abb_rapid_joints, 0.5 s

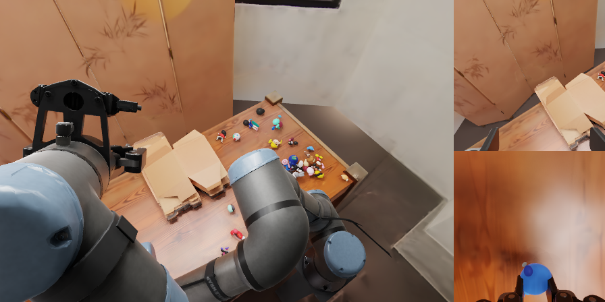R joints -15 -124 -89 -56 90 -16, 302 329 46, 0 1 -100, 100 1 0, 25. L joints -74 -54 -86 -86 71 41, 351 152 664, 72 -14 -68, -42 -86 -28, 87. Camera 19 110 1033, 48 -30 -83, -53 -85 0
T_ROB_R: MoveAbsJ [-15.4,-124.4,-89.4,-56.0,90.2,-15.9], vmax, fine, tool0;
T_ROB_R: g_MoveTo 25.0;
T_ROB_L: MoveAbsJ [-74.3,-54.2,-86.0,-85.8,71.1,40.5], vmax, fine, tool0;
T_ROB_L: g_MoveTo 87.5;

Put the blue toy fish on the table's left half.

T_ROB_R: MoveAbsJ [-15.4,-126.5,-90.1,-53.7,90.1,-15.8], vmax, fine, tool0;
T_ROB_R: g_MoveTo 45.1;
